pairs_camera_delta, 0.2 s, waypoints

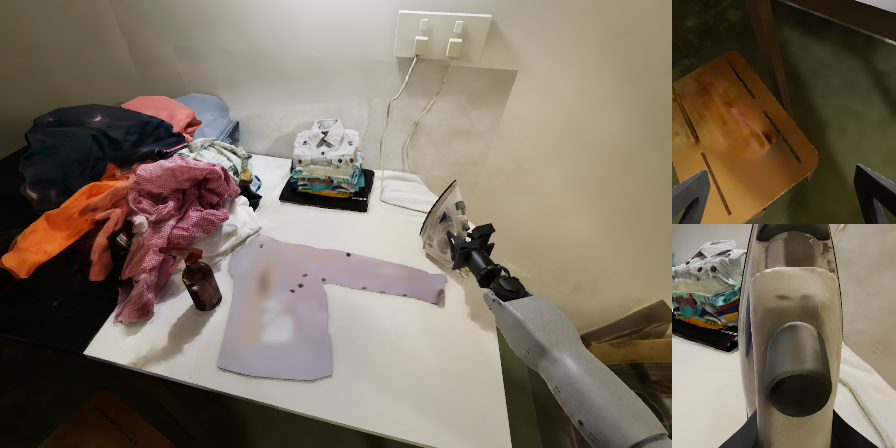R 321 27 900, -30 -63 71, 96 -20 21, 25. L -323 492 564, -42 1 91, 89 -20 41, 89. Base. Head -29 43. Camera 759, 0 -74 -68

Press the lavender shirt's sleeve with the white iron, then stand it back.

R: position x=+6 y=+9 z=+7 rotation rx=+2.6 ry=+0.9 rz=+2.1 grip=-25 | L: rotation rx=-0.1 ry=+0.0 rz=+0.0 | head pan=+0.1 tilt=+0.0
